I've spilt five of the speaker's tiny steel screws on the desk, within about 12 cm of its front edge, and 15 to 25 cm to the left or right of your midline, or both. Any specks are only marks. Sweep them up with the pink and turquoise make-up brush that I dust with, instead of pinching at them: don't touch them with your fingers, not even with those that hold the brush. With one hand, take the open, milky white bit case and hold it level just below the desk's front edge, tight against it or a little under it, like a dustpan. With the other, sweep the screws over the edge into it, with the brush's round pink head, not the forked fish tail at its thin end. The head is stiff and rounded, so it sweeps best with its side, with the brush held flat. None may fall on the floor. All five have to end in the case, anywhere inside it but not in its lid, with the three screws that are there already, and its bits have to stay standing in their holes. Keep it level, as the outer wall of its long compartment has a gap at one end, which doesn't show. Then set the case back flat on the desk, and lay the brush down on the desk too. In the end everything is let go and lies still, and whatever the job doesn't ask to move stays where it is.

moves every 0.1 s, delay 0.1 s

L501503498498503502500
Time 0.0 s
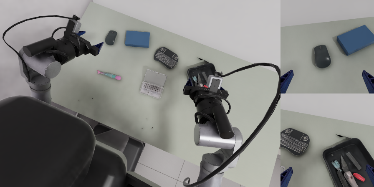C580 R565669295512559580599498486104e546642178 L445672347545558568584498446103e389666255

L502506495497506503500
L504509493495509505491e475492522
L505513490493512508491e471488529
L505514490493514509489
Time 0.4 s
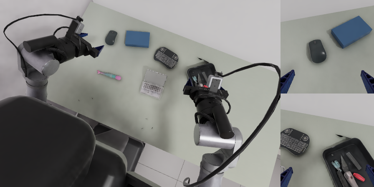C580 R565669295512559580599498486104e546642178 L446675344548565559578499437098e384664261

L506514489492515508493
L505514489492515508490
L505514490493514509493
L506514489492514509490e491484528
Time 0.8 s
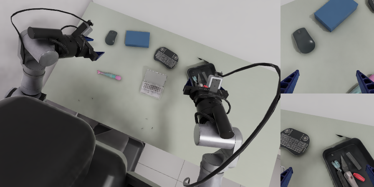C580 R565669295512559580599498486104e546642178 L448681339550577540562500422085e380659271

L507514488492514508493e490482529
L504515490493514509490
L505515488492515509493
L506514489492514508490
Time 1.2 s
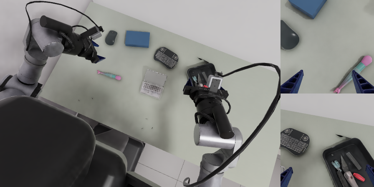C580 R565669295512559580599498486104e546642178 L451687334546586520544497410072e379653282

L506514489492514508493e502480527
L505515488492515509490e502476528
L503515490492514510493
L505515488492514509490
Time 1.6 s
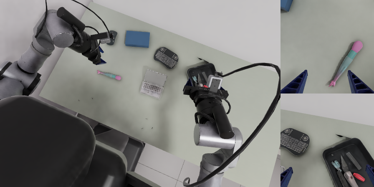C580 R565669295512559580599498486104e546642178 L453693329537593500524490403060e382646292

L506514489492514508493
L506514488491515508490e519479521
L506514488492514509493e520477521
L502515491493514510490
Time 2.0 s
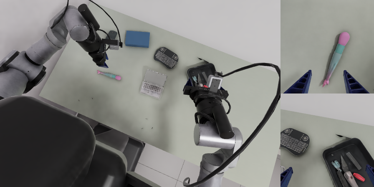C580 R565669295512559580599498486104e546642178 L456699324524595481504480402048e391640299

L505514488492515509493
L505513489492513509490
L504512490493512508493e533483507
L502508493495508505500e522484506
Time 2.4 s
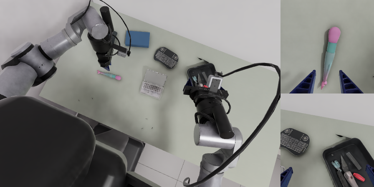C580 R565669295512559580599498486104e546642178 L458705319506594467487468406035e405635303

L500507497497506505494
L502507495496507504494
L503506495497506504500
L501504496498504504500
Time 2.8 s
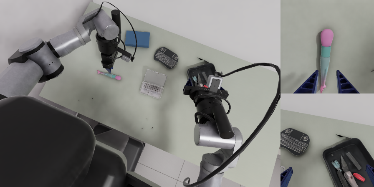C580 R565669295512559580599498486104e546642178 L458708316497592462479462410029e414630304

L500504497498504503500
L500504498498504503500e517489499
L501504497498504503500e520488498
L500504500499504503500
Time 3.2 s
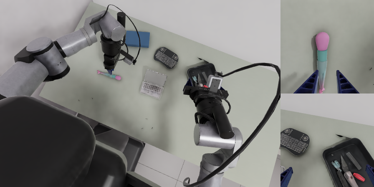C580 R565669295512559580599498486104e546642178 L459709315491591459475458413028e422628302

L500502499499502502500
hold
hold
hold
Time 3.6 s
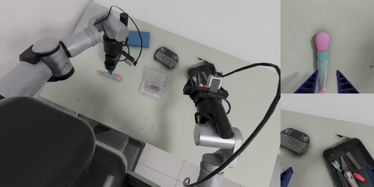C580 R565669295512559580599498486104e546642178 L459710315488590458474456414028e427626301

hold
L499502500
L498504500
L497505501
L497505501500500499500
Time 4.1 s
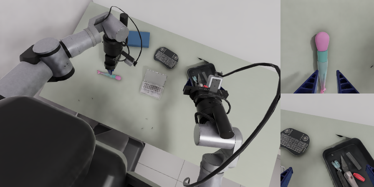C580 R565669295512559580599498486104e546642178 L459711315488590458474456414028e427626301

L498505501
L497505501
L497505501e493500504
L498505501501500499500e493499504
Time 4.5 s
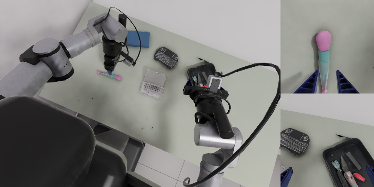C580 R565669295512559580599498486104e546642178 L458713314489590458473456414028e426627301

L496504504e492500504
L497505500
L497505500
L497504500500499499500
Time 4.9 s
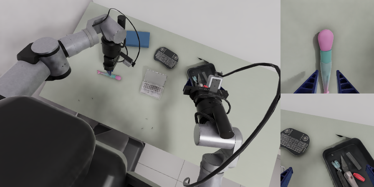C580 R565669295512559580599498486104e546642178 L457714315489590459473457414028e424627302

L498505500
L499505499
L499505498
L499505499
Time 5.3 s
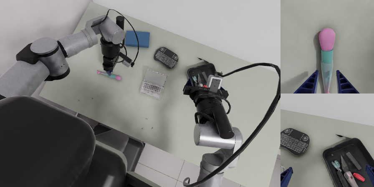C580 R565669295512559580599498486104e546642178 L456716315490591459473458414028e423628302

L499505499
L499505498
L498506498
L499505499
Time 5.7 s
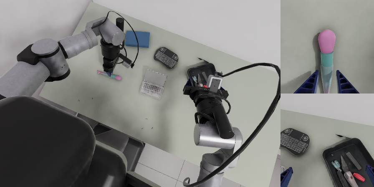C580 R565669295512559580599498486104e546642178 L456718314490590459473458414028e423629301

L499504499
L499505498
L499505498
L499504498
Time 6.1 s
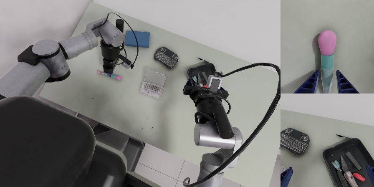C580 R565669295512559580599498486104e546642178 L456720314490591459473458414028e423629301

L499504498
L499505499
L499505499
L500500500
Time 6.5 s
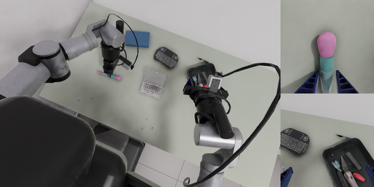C580 R565669295512559580599498486104e546642178 L456720313490590459473458414027e423630301

hold
hold
hold
hold
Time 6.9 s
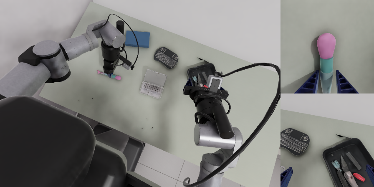C580 R565669295512559580599498486104e546642178 L456720313490591459473458414027e423630301

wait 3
L499501501500500500484
L498502502500499500484
L499501501500500500480
L500501500500500500482
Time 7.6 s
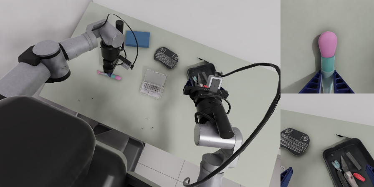C580 R565669295512559580599498486104e546642178 L455721313490590458474457413018e423630301

L500501500500500500482
L500501500500500500482
hold
hold
